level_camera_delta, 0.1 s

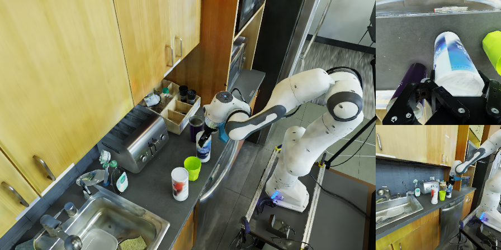R 85 1002 867, -21 97 15, -52 2 -85, 70. Camera 1282, 0 72 70, 100 0 0

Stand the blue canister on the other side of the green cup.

R497503495498501501459
